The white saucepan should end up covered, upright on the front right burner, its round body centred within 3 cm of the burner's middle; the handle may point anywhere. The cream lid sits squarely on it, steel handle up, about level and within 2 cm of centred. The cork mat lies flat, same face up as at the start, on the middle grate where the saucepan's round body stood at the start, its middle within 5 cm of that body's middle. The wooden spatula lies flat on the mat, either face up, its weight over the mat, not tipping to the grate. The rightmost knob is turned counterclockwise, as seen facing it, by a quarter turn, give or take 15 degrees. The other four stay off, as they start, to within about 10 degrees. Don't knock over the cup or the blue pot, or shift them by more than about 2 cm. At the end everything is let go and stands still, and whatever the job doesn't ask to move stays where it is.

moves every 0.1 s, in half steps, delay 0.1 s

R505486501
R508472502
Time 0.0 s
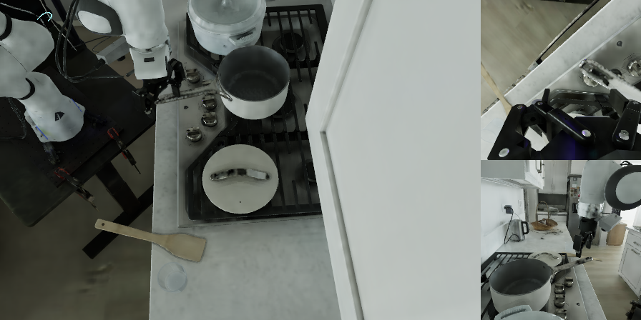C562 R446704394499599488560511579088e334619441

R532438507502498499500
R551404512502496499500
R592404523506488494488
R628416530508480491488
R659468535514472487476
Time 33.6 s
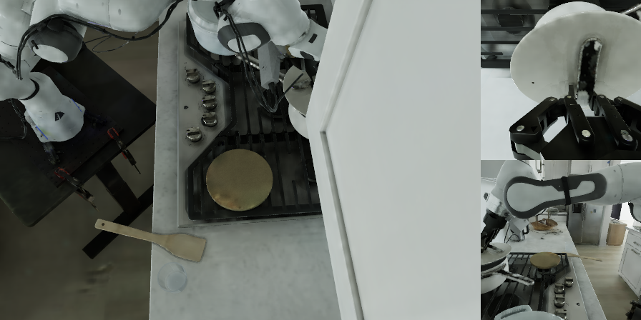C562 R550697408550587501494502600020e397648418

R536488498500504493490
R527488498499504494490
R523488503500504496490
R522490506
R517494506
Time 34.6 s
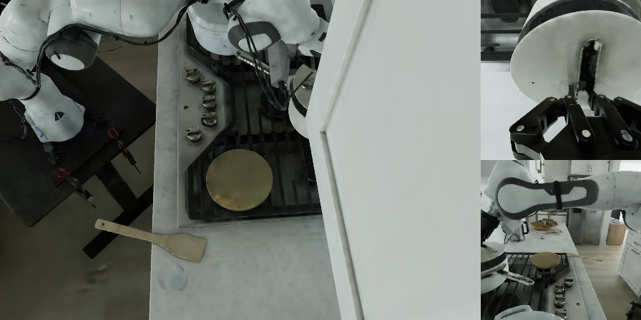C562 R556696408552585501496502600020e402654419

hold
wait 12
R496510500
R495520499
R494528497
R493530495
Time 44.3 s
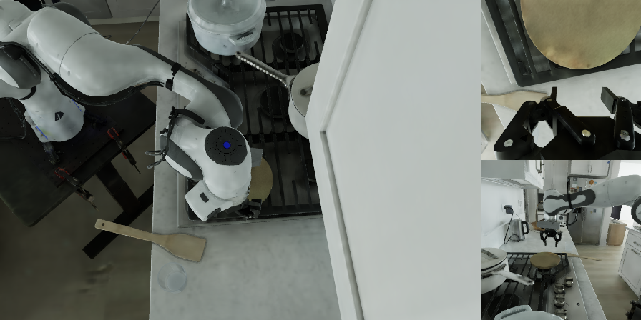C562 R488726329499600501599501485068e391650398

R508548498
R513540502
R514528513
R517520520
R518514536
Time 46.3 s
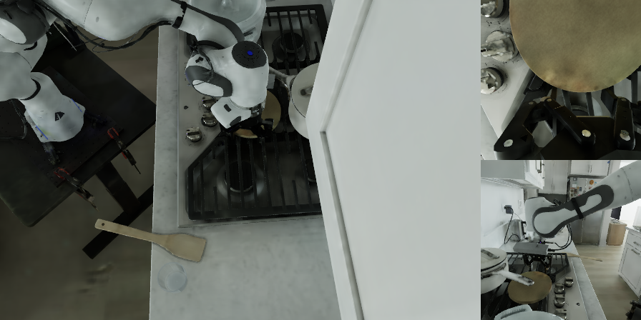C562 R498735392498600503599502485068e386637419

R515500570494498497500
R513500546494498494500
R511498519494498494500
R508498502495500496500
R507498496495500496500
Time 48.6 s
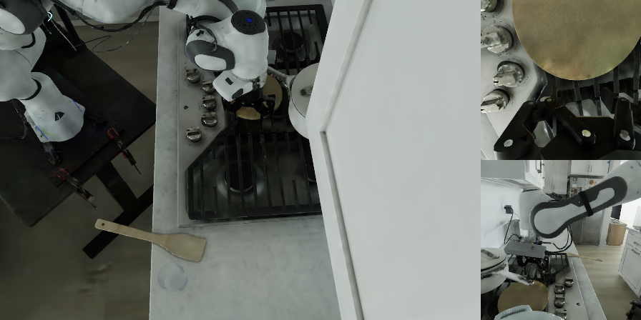C562 R500726402502600500599498489068e383634423

R503332501500442504500
R512348509502436503500
R534394535499424503500
R555434558498412504500
R579470584497398502492
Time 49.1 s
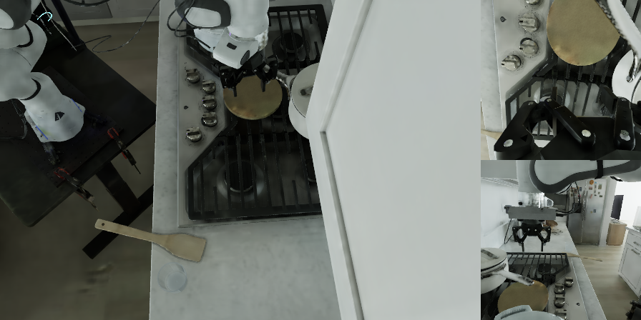C562 R500697404503600499597497525068e380632424

R595492600495390503492
R596502594495396503491
R591506586495404503500
R575504561498426504500
R557504539499444503500
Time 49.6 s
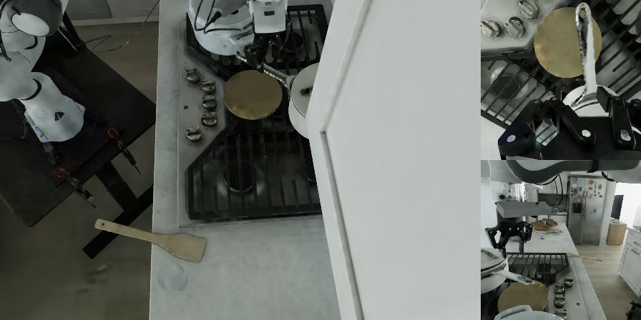C562 R513693423505600497565499576056e389638426

R540504516500466504500
R525504504500480504500
R518504499500488504500
R513504502500490504500
R511504503500490504500
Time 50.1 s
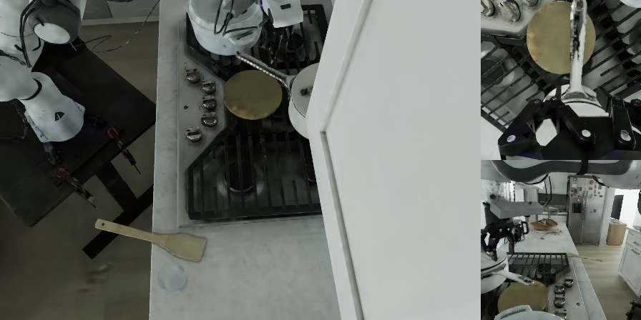C562 R518693426506600497552499585056e395644427

R509506504499492503500
R510504501500494500500
R511496498
R507488496
R504486495
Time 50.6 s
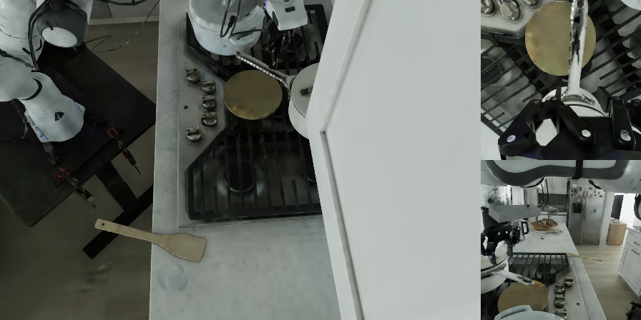C562 R519695427504600498549500587056e397646428

R501488497
R499496498
hold
R496502500
R497502502
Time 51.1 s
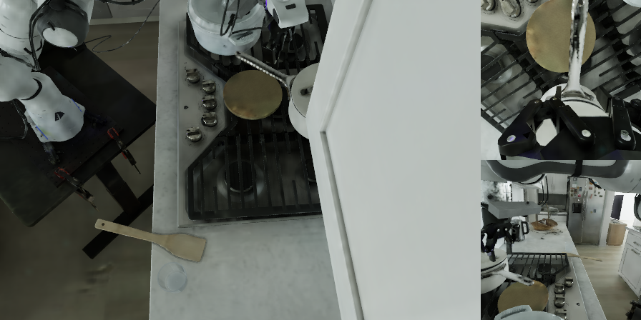C562 R520694426505600497549500587056e398646428

R497502502
R497502502
R497502502
R497502502
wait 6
R500510500
R502524499
R503554498
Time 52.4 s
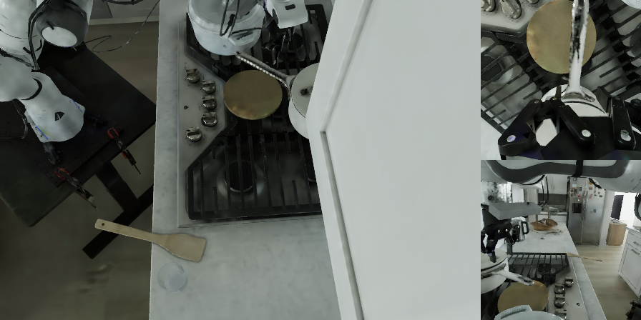C562 R519694426504600497549500587056e397646428

R505578497
R502586496
R500584496
R498562497
R497544499
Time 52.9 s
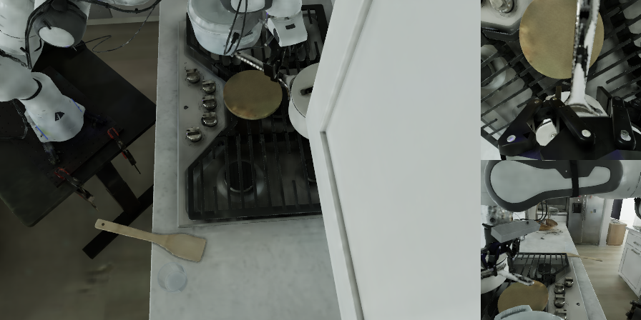C562 R520708426504600497548501588056e397645427

R498520501
R499506503
R499498503502502499460
R501496502502502499460
R501496502502502499460
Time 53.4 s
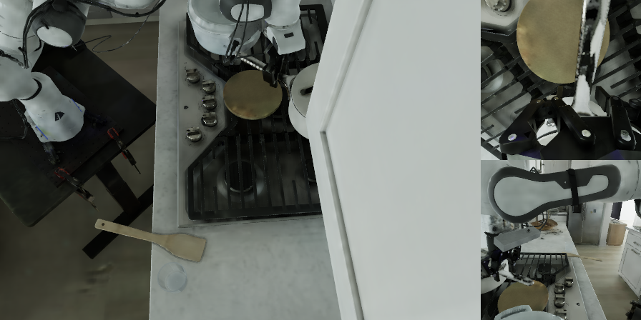C562 R520713425504600497548501588047e396645426

R501498502502502499460
R502500503502502499467
R501502502500502500474
R501502502500502500474
R501502502500502500474
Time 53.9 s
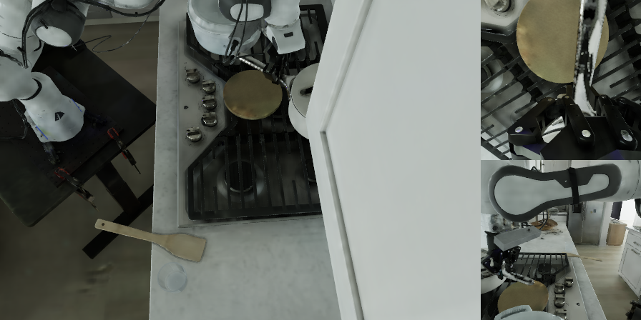C562 R520712425504600497548500588026e396645426

hold
hold
hold
hold
hold
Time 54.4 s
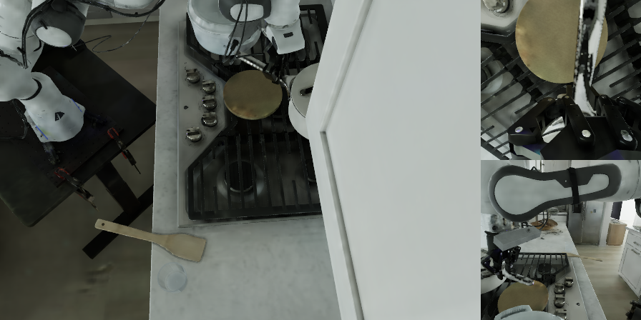C562 R520712426504600498549500587026e396645426

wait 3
R503482498
R507464496
R514448492
R521434488
R522432478
R520436470498496497490
R504448447498490497490
R491456424498484497490
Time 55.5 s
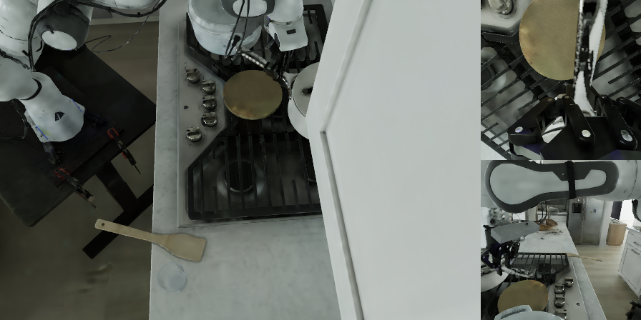C562 R520708424503600498550500587026e398647425

R470460393498480497490
R452462370498476497490
R433464361498474497490
R421464363500474496490
R408464373500474496490
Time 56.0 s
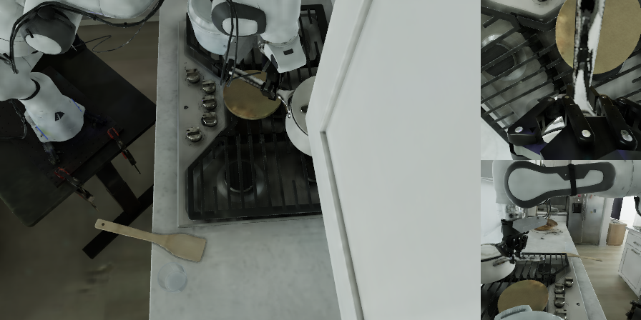C562 R515707406503600498540500592026e393643420

R400464384500474496490
R393464396499474494490
R389466405499472494490
R383466413499472494490
R378464418499474494490
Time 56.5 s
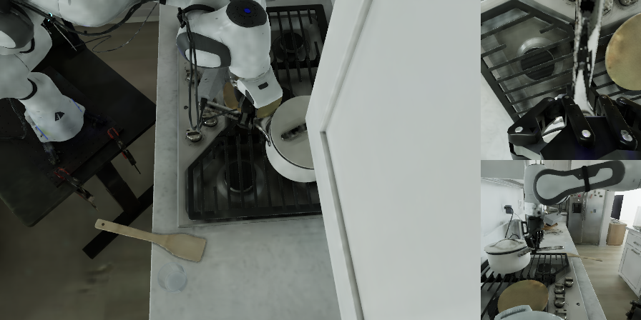C562 R499708384503600499526500597026e380634415

R376462426499474494490
R374462430499474494490
R374462442499474494490
R375462448499474494490
R390460458499478491490
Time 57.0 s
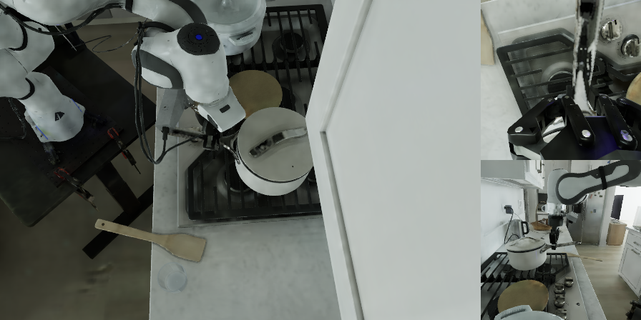C562 R477708370501600500512500599026e366626417

R401460465499480491490
R425460474499482491490
R445460481498486492490
R469468490498488489490
R481480495498490489490
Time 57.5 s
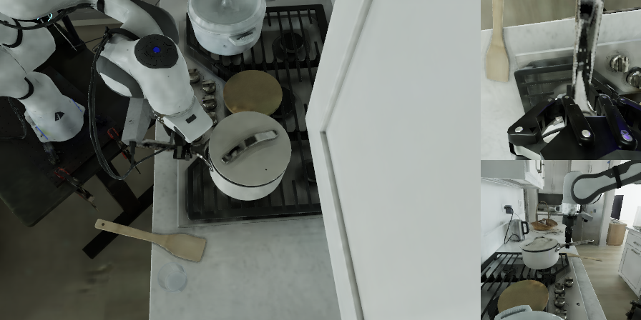C562 R461708365501600501505499600026e356621421

R481494495499492491490
R476504495499492494490
R480508493499492494490
R484508493499492494490
R492500493499492494490
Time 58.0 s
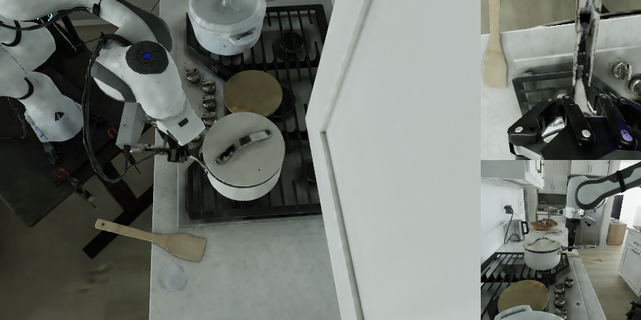C562 R458712365503600500504500600026e353621423

R493504492500492496490
R493502492501492497490
R493502492501492497490
R493502492501492497490
R493502492501492497490
